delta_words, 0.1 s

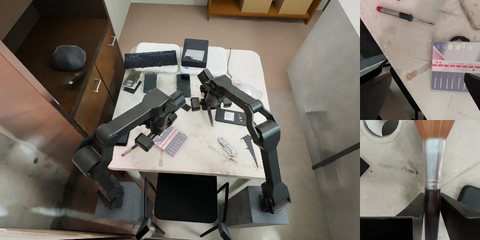R 143 832 542, -2 98 19, 99 0 13, 14. L -96 729 339, -18 98 -1, 56 11 82, 86. Camera 866, 0 87 50, 100 0 0

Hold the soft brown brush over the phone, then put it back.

R left 1 down 18 tipaway 0 close 10 L right 0 tipaway 0 open 1
